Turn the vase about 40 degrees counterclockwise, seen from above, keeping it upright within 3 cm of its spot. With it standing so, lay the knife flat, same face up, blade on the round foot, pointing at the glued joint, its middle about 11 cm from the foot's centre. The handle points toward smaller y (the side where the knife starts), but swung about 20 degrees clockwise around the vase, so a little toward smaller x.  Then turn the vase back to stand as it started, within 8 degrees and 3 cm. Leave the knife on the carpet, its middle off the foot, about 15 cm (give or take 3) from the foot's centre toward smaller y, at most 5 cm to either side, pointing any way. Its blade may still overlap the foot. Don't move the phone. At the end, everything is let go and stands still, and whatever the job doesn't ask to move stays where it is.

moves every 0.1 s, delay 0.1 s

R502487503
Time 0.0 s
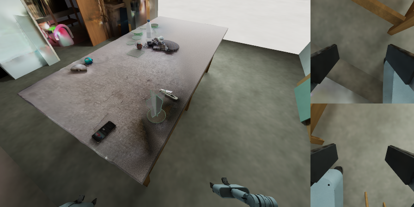C549 R602743286499595532600501501088e609639178 L396746265498595532600503498088e393632161 E500548

R505475505 L498499502
R509460509 L498500502
R511449512500502500500
R513444512
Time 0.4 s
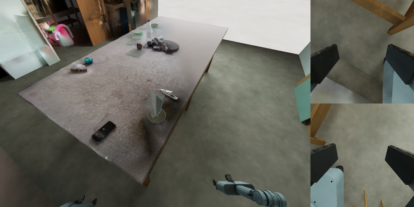C549 R605730289499595532600501500088e611638178 L396746265498595532600503498088e393632161 E500548

R513442513
R513441513500501500500
R513440514501502500500
R514441513
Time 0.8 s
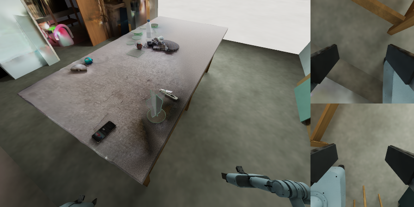C549 R611701293500595532600501498088e617638183 L396746265498595532600503498088e393632161 E500548

R514442512501502500500
R514440512501502500489
R514440510500501500489
R515440511501502499488
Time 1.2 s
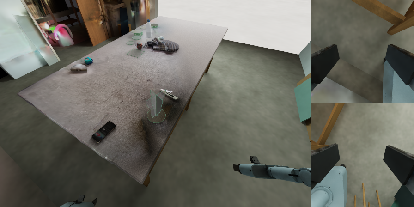C549 R616679296501595531600501496080e623639192 L396746265498595532600503498088e393632161 E500548

R516440510501502500491
R516440508501501500489
R517440508501502500491
R517439507501502500489
